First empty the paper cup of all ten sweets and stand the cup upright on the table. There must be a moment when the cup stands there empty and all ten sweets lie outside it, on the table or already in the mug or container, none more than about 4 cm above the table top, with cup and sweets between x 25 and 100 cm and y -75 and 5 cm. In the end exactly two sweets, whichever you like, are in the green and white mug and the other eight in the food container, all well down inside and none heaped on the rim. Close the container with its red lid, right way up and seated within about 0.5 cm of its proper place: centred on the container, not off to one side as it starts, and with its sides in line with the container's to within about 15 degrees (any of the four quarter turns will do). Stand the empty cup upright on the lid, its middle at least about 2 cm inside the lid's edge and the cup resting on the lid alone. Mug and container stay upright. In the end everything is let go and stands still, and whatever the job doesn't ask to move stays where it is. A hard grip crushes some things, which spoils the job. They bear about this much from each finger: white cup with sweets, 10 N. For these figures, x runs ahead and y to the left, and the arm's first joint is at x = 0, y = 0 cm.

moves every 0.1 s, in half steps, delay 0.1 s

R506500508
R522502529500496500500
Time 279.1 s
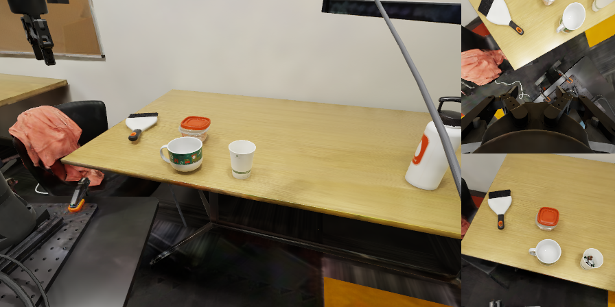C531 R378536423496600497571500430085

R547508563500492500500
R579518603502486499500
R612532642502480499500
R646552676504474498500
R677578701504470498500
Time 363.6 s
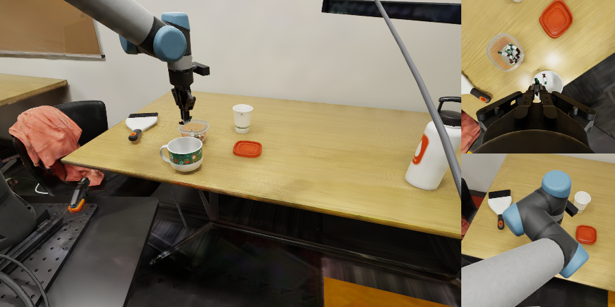C531 R461589449500600500559501419010

R488672422
R489618445
R491572466
R495538482
R497520490
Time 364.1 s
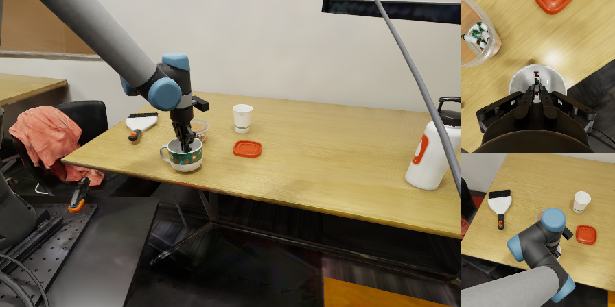C531 R460612439500600500559501419010

R500510496
R499506498
hold
hold
hold
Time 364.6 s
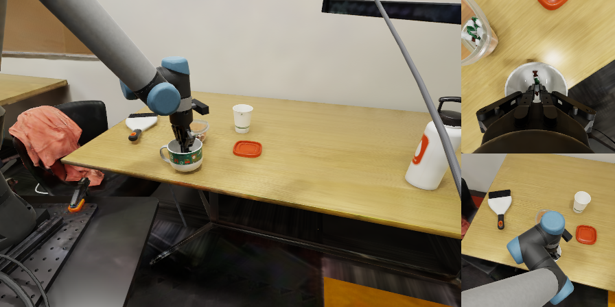C531 R460614438500600500559501419010

hold
hold
R500498500500500500520
R501498502500500500520
R500498500500500500520
R500498500500500500520
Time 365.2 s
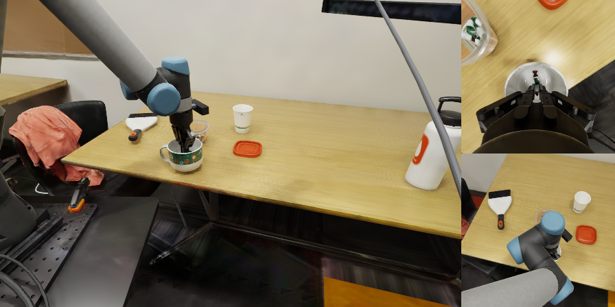C531 R460614438500600500559501419012

R500474500499500498516
R500450500
R504418503
R507396505500498500500
R519398515500492500500
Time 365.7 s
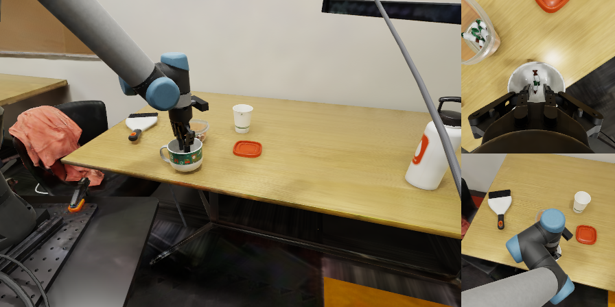C531 R460609438500600500559500419030

R529408521500486500500
R526434520500488500500
R520456517500490500500
R512474510
R506486506
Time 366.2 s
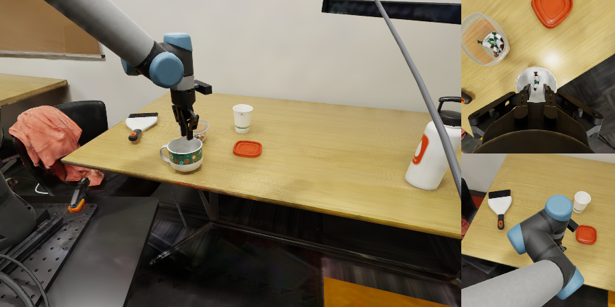C531 R463598440499600500563500422030

R502490504
R502494504
R501496502
hold
hold
